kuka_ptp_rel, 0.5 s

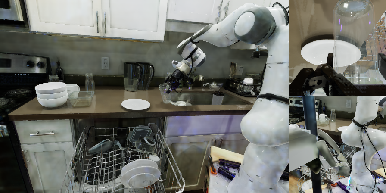R joints -46 9 -3 -112 43 113 -113, 490 -341 120, 45 42 -79, -70 71 -2, 65. Camera 224 551 390, 40 -86 -33, -90 -44 6

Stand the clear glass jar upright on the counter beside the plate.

PTP_REL {A1 -5.28, A2 5.20, A3 0.22, A4 -0.03, A5 13.63, A6 -8.00, A7 -7.22}
GRIP(24.3)
